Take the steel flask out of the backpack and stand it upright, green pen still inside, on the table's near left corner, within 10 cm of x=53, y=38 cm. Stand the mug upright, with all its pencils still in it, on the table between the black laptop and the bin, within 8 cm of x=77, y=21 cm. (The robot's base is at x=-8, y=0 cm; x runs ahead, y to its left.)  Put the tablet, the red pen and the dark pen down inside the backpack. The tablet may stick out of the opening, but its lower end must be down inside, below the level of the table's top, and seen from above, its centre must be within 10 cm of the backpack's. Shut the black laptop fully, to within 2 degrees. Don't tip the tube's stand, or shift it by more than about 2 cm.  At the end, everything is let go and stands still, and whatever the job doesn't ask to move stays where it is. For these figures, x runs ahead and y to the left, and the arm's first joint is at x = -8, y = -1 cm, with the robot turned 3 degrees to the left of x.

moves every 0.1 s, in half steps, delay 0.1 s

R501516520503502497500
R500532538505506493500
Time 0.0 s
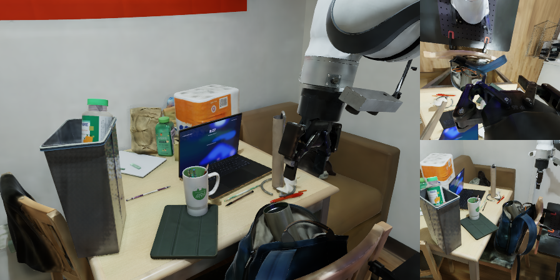C521 R543573370482597487421478443089e632491288

R501558574508512488500
R505582604513516481500
R507600626514520476500
R506610637514522473500
R505614643513522471500
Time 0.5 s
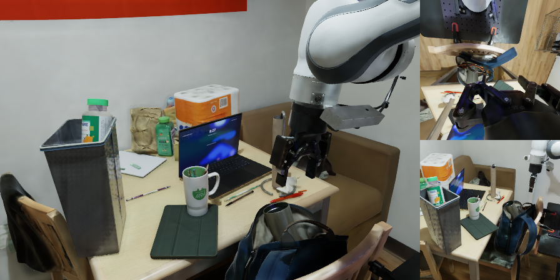C521 R543584383487599495416486447089e622485296

R500612646513522471500
R496610650513522471500
R491610651511522473500
R490608647510522474500
R488608644510522477500
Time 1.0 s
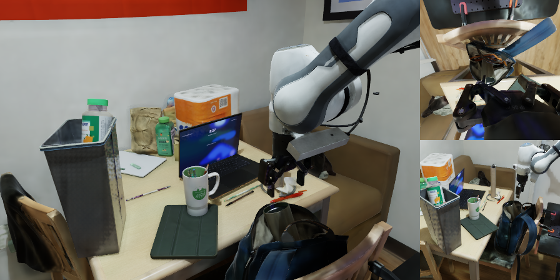C521 R545604407504600506409506458089e601476321

R487592627508520481500
R486578607507516484500
R487550575505512491500
R488524549505508496500
R491506530504504499500
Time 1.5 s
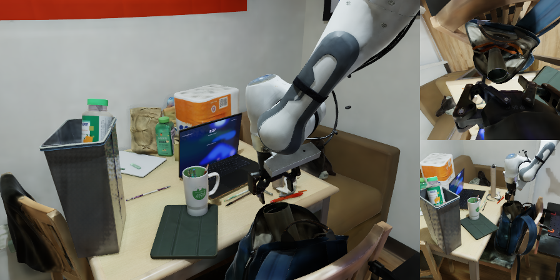C521 R545620424516598508407518467089e588479346

R496494521
R500492516
R501492514
R502494512
R501496507
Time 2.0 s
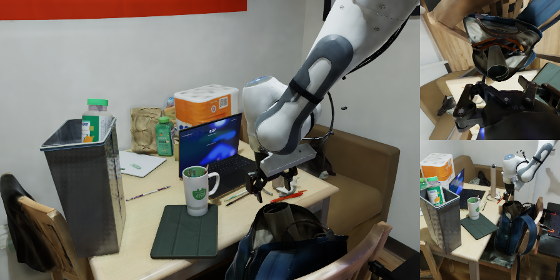C521 R544620427517598509407519468089e587480349

hold
hold
hold
hold
R506524498
R513546497500502500500
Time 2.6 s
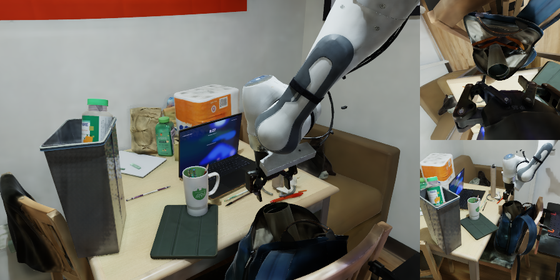C521 R544620428517598510407519469089e587481349

R517564496
R519574495
R517574496
R516570500
R514564501
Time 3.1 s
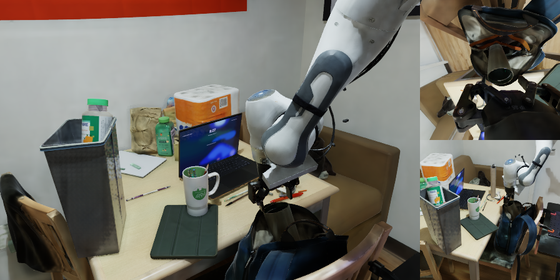C521 R546629428517598510407519470089e585483355

R514562504
R509544505
R505528503
R501514504
R499506506
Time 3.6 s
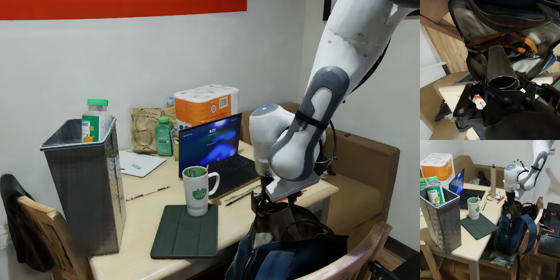C521 R548638428516598509407518470089e583486361

R501502504
R501502504
R503504503
R501504502
hold
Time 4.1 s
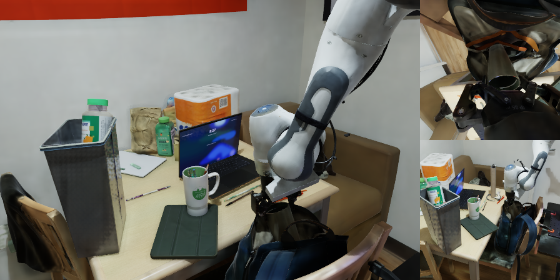C521 R548638428517598510406519470089e583487362

hold
hold
hold
hold
R500498500500502500460
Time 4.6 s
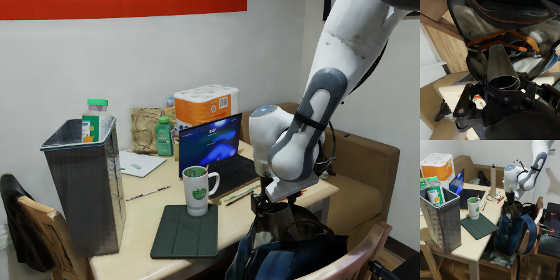C521 R548638428517598510407519470089e583487362

R500498500500502500460
R499498498500502500460
R499500498500500500460
R499500498500500500460
R499500498500500500460
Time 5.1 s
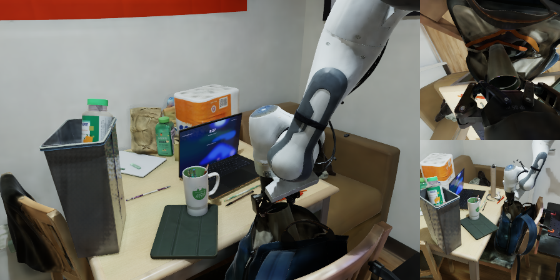C521 R548638428517598510406519470080e583487362

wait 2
R492476506
R484452515
R476422525
R468394534
R462376539
R460368540
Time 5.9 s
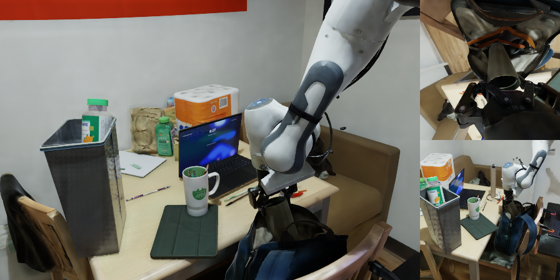C521 R546632431518598509406520472080e583486359

R459358541
R459350541
R455342537
R451336532497494503490
R439346482498492504490
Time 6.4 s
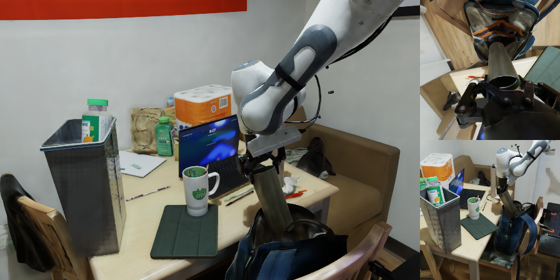C521 R538609440517598511406520473080e586481351

R430356433501488507490
R424374384502486509490
R427382356502484509490
R431390342505486509490
R435396341506488511490
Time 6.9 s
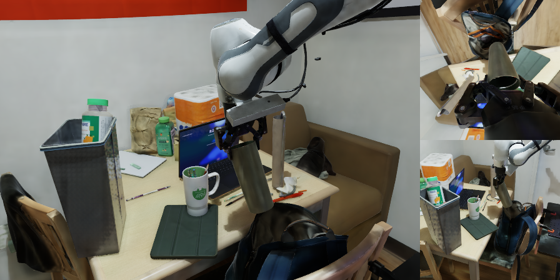C521 R520586429511598516407516467080e589478338

R425412347507488512490
R416426355509486514490
R393456375509486514490
R377482393510484515490
R360518426511484517490
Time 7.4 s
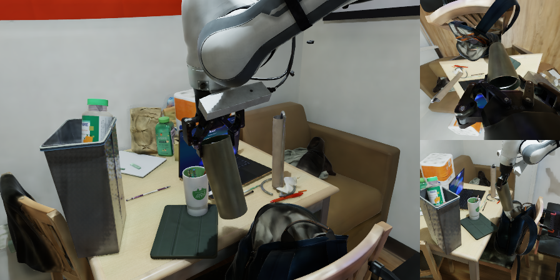C521 R500572403502597523410511459080e593476324

R347546454510484518490
R340572483510484515490
R335586503507484515490
R327594512507484515490
R322594516505484516490
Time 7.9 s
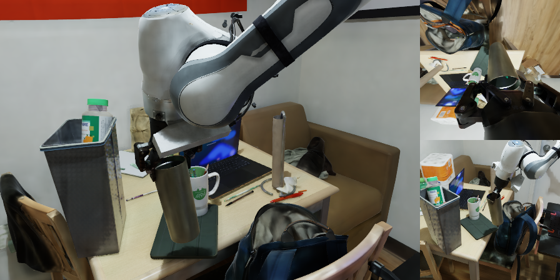C521 R473581394489594531414506450080e583478331

R321592514505486516490
R321588514505486516490
R349580517506488513490
R377572517504490512490
R420564519503494507490
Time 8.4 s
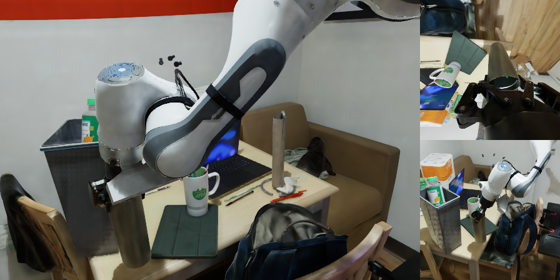C521 R445600393477592533418501442080e564489350

R451556519504498505490
R473544517
R481532515
R487522513
R489514512
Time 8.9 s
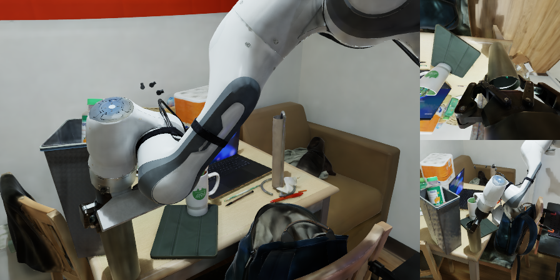C521 R439613394476591533419500441080e554497355

R489508512
R489504512
R492508509
R492512509
R493512508
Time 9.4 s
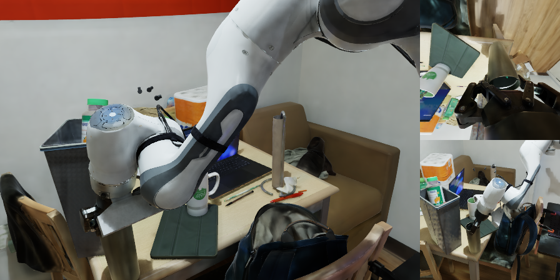C521 R438615395475591534419500441080e553498355

R493512508
R495512507
R495512507
R495512507
R495512507
R497512505
R497512505
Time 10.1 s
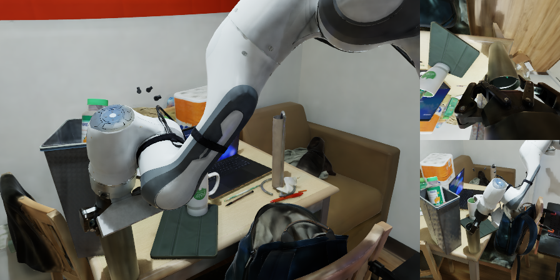C521 R438615395475590535419500441080e553498355

R498512504
R500512503
R501512502
R501512502
R500512500
R500512500
R500512500
R501512502
R501512502
R503512500497500500514
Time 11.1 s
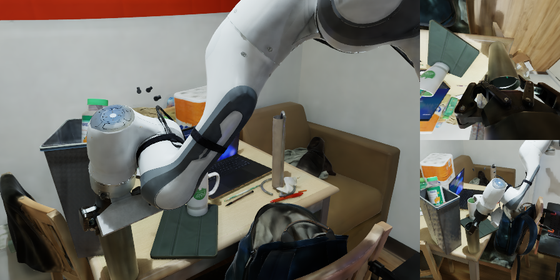C521 R437615396474590535419500441080e552499356

R502510499497498500509
R502512499499498498509
R502508499
R503464497
R505422493
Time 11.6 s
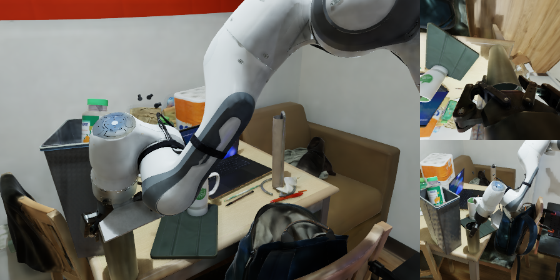C521 R438619395475591533419499441089e552500356

R516370495503502500500
R533332494502506499500
R553312524499518496500
R570308549499526493500
R585322576497536490500
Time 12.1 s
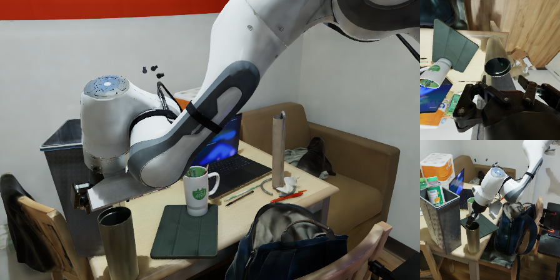C521 R436599398474590535416496446089e557494353

R587340591495540491500
R594398609492548491460
R597450622491552492460
R597518625488554494460
R591564622486556496460
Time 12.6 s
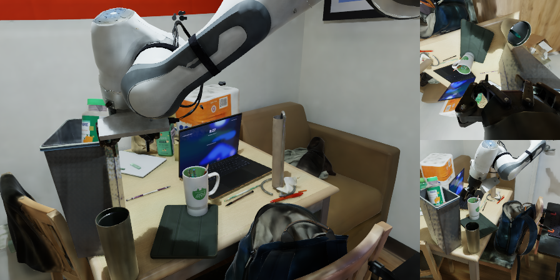C521 R451576421487591540404499472072e565488351

R583594615486554496462
R575606612487554497471
R568604609489552499481
R564596610489552499490
R551576595490544500500
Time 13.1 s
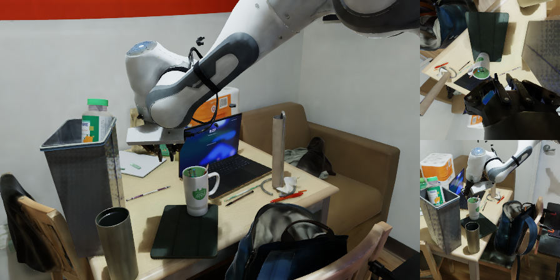C521 R467595446502593538400500506029e562495361

R542558577493538501500
R523530541493526501500
R507506512493516501500
R499488493493510501500
R500482484493506501500
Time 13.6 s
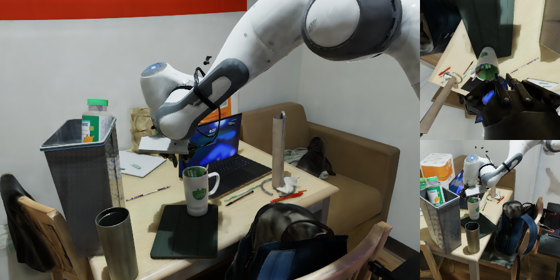C521 R474607460508593536403499522028e558504369

R502482483493506501500
R502484480492506499500
R503486482494504499500
R504488486
R507492492
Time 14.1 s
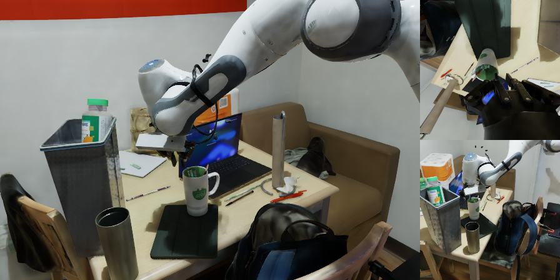C521 R473606459508594533403500525028e557504369

R508494494
R507496497
R507498497
R506500498
R506502498
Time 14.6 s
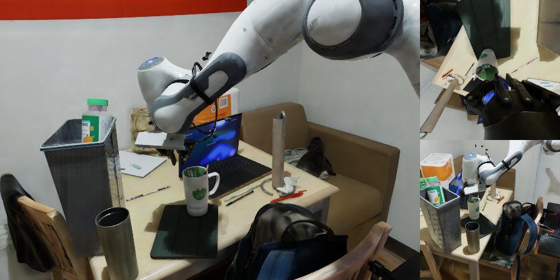C521 R473604458509594533403500526028e558503369

R504502499
hold
hold
hold
hold
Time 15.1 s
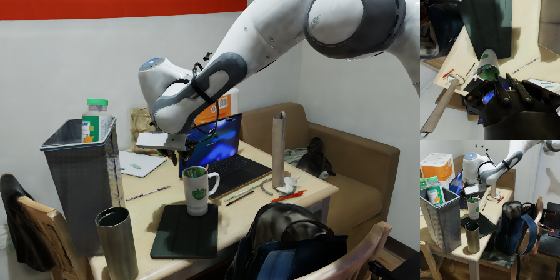C521 R474605458509594533403500526028e558503369

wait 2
R499518508
R500536518
R502550524
R501558530
R498562532
R495562532
R492560532
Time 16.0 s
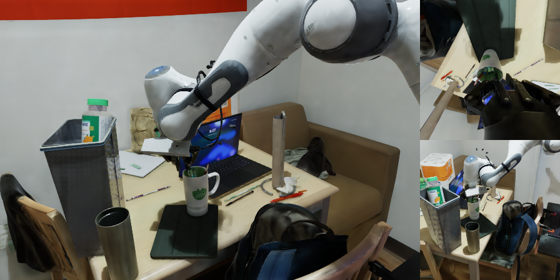C521 R476611460509594532403500526028e558505371

R491558533
R488542530
R486528527
R485516525
R483508524
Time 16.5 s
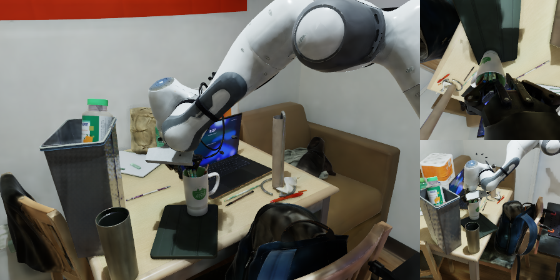C521 R477619461508595531403500526028e556508373

R486508521
R491506515
R495506509
R497502503
hold
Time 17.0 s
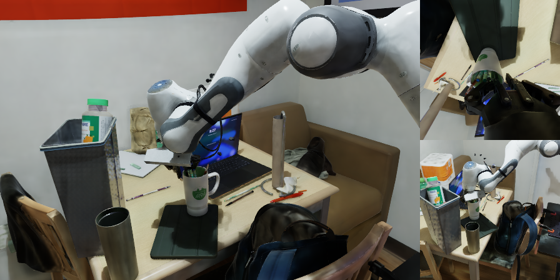C521 R475620464508594533403500525028e555511374

R500496497
R502496496
R505498496
R505498496
R505498496
R505498496
R505498496
R505498496
R505498496500500500472
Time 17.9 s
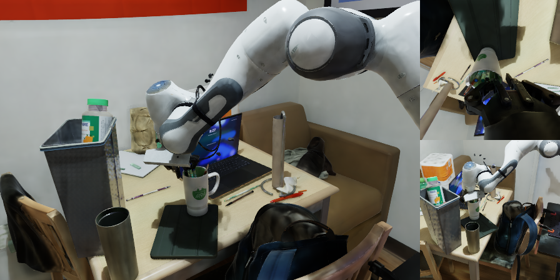C521 R475620464508594533403500525028e554511374

R505498496500500500472
R503498495500500500475
R503498495500500500484
R502498496500500500493
R500498497500500500493
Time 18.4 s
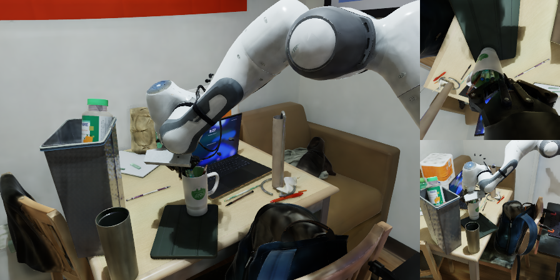C521 R476620464509594533403500525007e555511374

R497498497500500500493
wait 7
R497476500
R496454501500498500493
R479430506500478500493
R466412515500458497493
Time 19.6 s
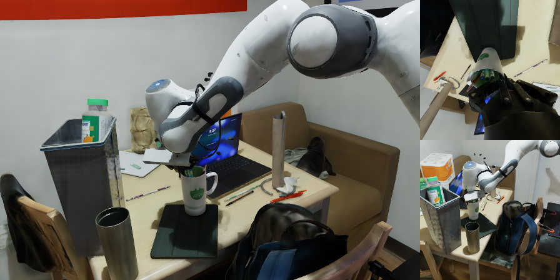C521 R474618464508594534403499523007e555510373

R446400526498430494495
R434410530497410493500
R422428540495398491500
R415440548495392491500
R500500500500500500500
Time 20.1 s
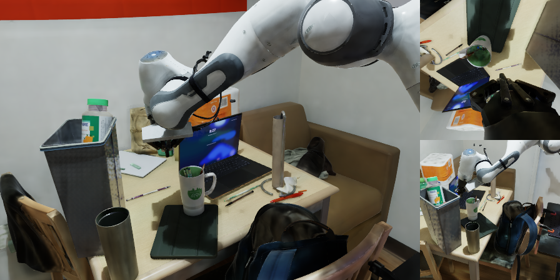C521 R462598466493593537403503476000e558507372

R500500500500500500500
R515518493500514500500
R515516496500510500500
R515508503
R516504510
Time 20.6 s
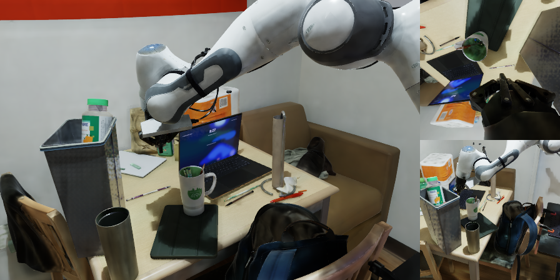C521 R458596465491593536405502469000e558507373

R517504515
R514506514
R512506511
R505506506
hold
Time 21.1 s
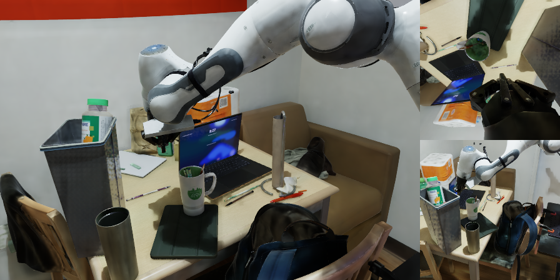C521 R460596466491593537405503470000e558507373

hold
hold
hold
R511510494499516498528
R522522490497532500528
R545542479496560501525
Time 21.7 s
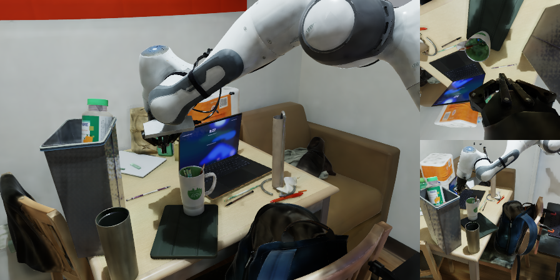C521 R461597466492593537404502473008e558507373

R563556470494580502516
R568564470494584499507
R567564471494578499500
R548562487494554499500
R531564500497532500500
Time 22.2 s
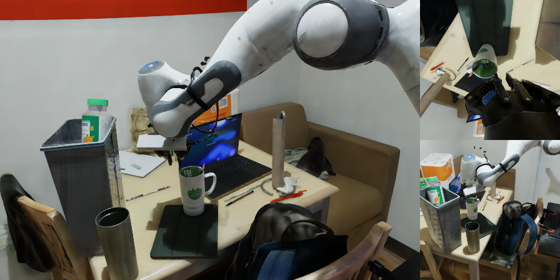C521 R470607463506593536401500517029e555507370

R515564509497516500500
R506564513497508500500
R495564517
R491562518
R489546514
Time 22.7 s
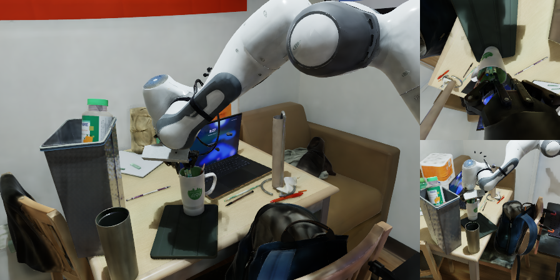C521 R476617464510593534404501526029e554509372

R487532513
R486520511
R486514511
R486514511
R486514509
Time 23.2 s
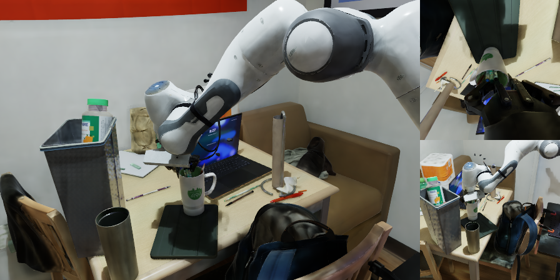C521 R475620465510594534404501526029e553512373

R491512505
R494506502
hold
R500496497
R503496495
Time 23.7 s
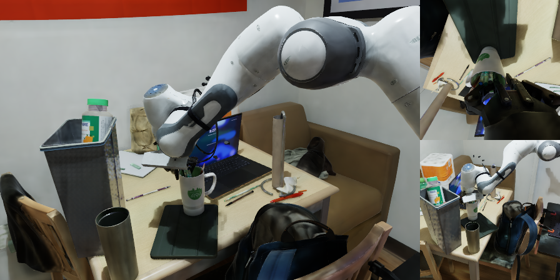C521 R474622466509593534404500527029e552514374

R505496493
R505498493
R503498495
R503498495
R502496496
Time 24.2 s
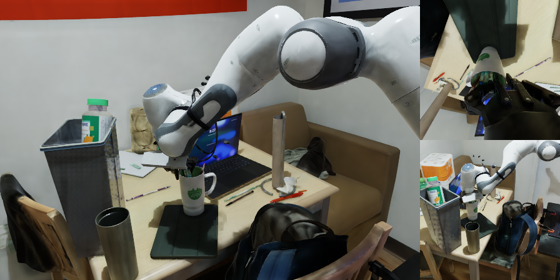C521 R474622466510594534404501527029e551514374

R502496496
R502496496
R495492491498498501490
R490486488497496503490
R491486486496496501475
R495490491497496500482
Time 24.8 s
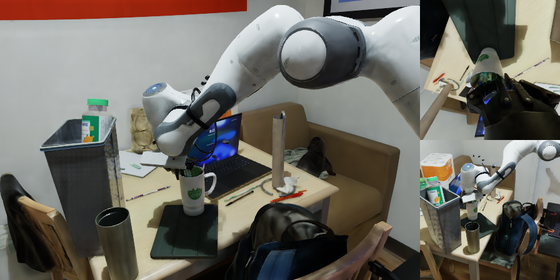C521 R473621465509594533404500527017e551514374

R501494494497494500484
R500496497497494500493
R497498497498494501494
R497498497498494501494
R496498498
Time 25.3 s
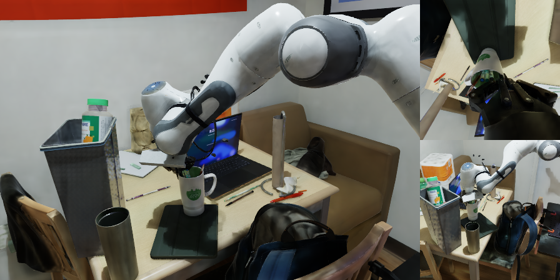C521 R473621464510594533404501527007e552514373

R497498500
R497498500
hold
hold
hold
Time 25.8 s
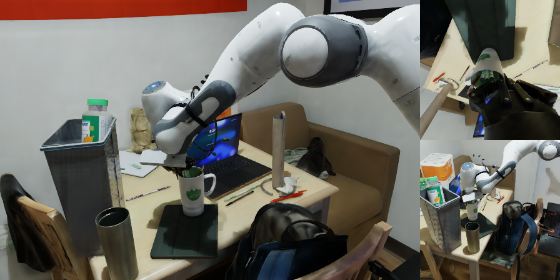C521 R473621464509594532403501525007e552513374

hold
hold
hold
R498476501
R497454503501498502494
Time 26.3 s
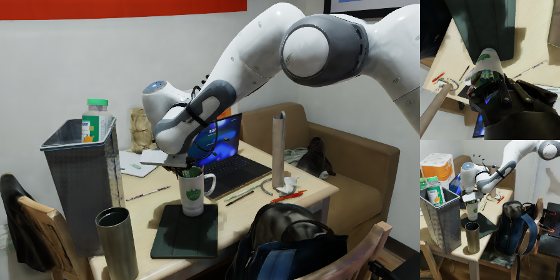C521 R472620464508594532403500525007e552513374

R480430511502476499494
R467414519502456496494
R444410533501430494494
R424414546502412493494
R410448558502398493494
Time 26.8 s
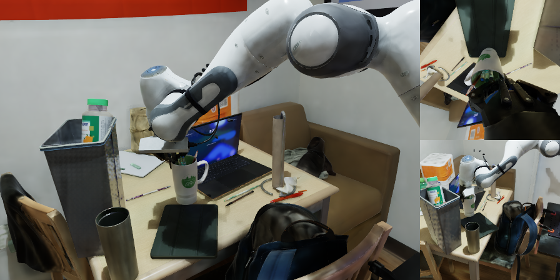C521 R464607466498594533400500494007e554512374

R401484568504390492494
R396534575502392493494
R394574579503396495494
R412592572502418496494
R432596563503440497494
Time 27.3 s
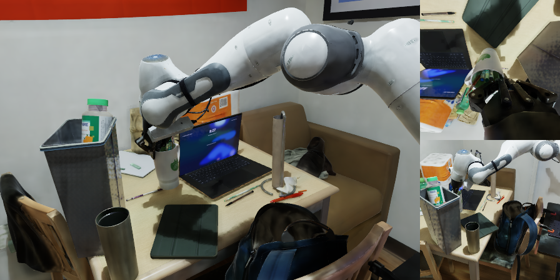C521 R449605472482594528424504436007e553521381

R459584548502466499494
R478568536502484499494
R489550524
R494536518
R494526515
